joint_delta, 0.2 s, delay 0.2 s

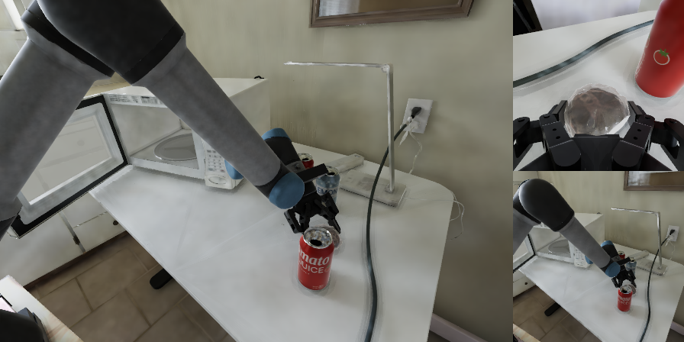R joints -201 -44 98 -144 -140 91, 570 -282 25, -28 -71 -64, -93 37 -1, 67. Camera 153 -425 455, 66 56 -50, 62 -78 -5

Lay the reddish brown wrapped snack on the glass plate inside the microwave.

R494443570407569382460
